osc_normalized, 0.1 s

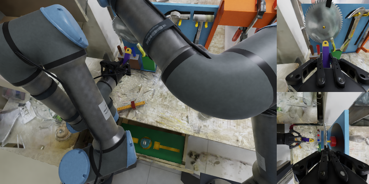R 662 224 797, 4 22 -97, 100 -2 4, 4. L 513 256 634, 92 -10 -38, -11 -99 0, 28. Camera 97 -13 1296, 35 22 -91, 23 -96 -14

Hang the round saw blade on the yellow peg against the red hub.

[0.024, 0.000, -0.002, 0.000, 0.000, 0.000, 1.00, 0.000, 0.000, 0.000, 0.000, 0.000, 0.000, 0.99]
